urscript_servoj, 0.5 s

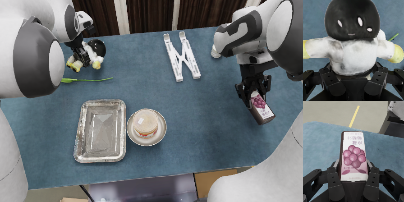R joints -17 24 2 -120 -22 102 119, 364 -434 99, -70 -17 -70, -25 97 0, 47. L joints -15 32 14 -106 -11 137 14, 643 223 95, 0 0 -100, -81 -59 0, 69. Camera 4 -16 824, 49 -4 -87, -10 -100 -1
servoj([-0.3014, 0.4275, 0.0379, -2.0985, -0.3810, 1.7777, 2.0721]) # right
rq_move(113) # right
servoj([-0.2656, 0.5649, 0.2384, -1.8493, -0.1909, 2.3956, 0.2376]) # left
rq_move(49) # left

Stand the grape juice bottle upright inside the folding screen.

servoj([-0.2942, 0.4298, 0.0295, -2.0948, -0.3799, 1.7764, 2.0725]) # right
rq_move(233) # right
servoj([-0.2646, 0.5709, 0.2377, -1.8426, -0.1911, 2.3964, 0.2360]) # left
rq_move(169) # left
